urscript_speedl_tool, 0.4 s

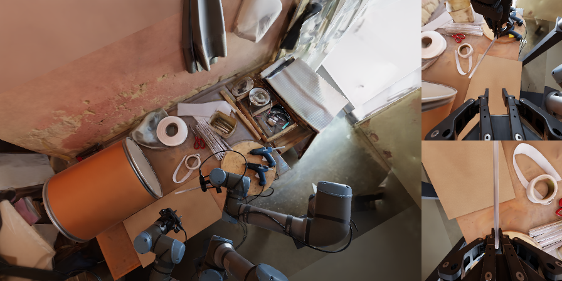R 39 1273 121, 0 100 0, -24 0 97, 11. L -175 1174 -56, 31 90 30, 69 1 -72, 35. Camera 1400, 0 96 29, 100 0 0

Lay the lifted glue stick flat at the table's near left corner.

speedl(in_tool([0.114, -0.111, -0.020, 0.01, 0.00, -0.53]), a=5) # right
rq_move(254) # right
speedl(in_tool([-0.031, 0.006, 0.060, -0.17, -0.02, 0.34]), a=5) # left
rq_move(151) # left
